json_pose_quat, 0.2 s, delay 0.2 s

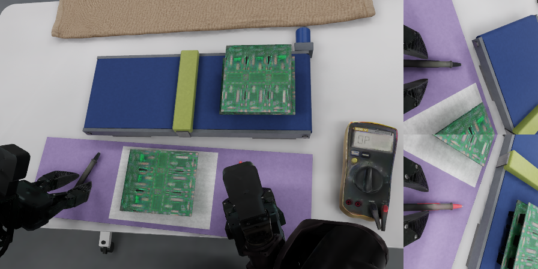R 301 -154 24, 54 18 -82, 31 -95 0, 33. L 319 197 22, 51 -25 -82, -42 -91 1, 34. Camera 156 -200 752, 34 18 -92, 7 -98 -17
{"right": {"position": [0.301, -0.154, 0.024], "rotation": [0.048, -0.942, -0.150, -0.297], "gripper": 0.033}, "left": {"position": [0.319, 0.197, 0.022], "rotation": [0.070, 0.932, -0.206, 0.290], "gripper": 0.034}}

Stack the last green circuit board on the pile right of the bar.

{"right": {"position": [0.306, -0.141, 0.064], "rotation": [0.130, -0.945, -0.096, -0.283], "gripper": 0.034}, "left": {"position": [0.321, 0.185, 0.062], "rotation": [0.145, 0.938, -0.150, 0.276], "gripper": 0.035}}
